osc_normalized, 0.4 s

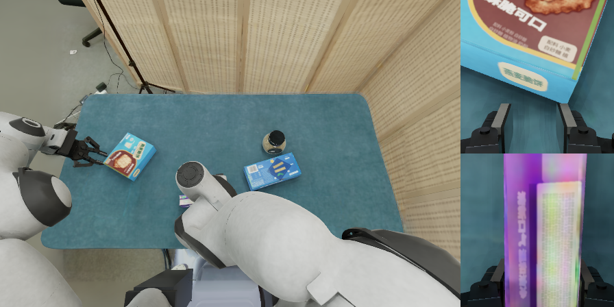R 373 69 48, -1 -2 -100, -99 -11 1, 36. L 545 521 33, -8 -59 -81, -99 12 1, 28. Camera 239 -21 859, 37 0 -93, 0 -100 0

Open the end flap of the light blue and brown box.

[0.002, 0.000, 0.013, 0.004, 0.002, -0.001, -0.79, -0.057, -0.032, -0.001, 0.000, 0.000, 0.000, 0.35]
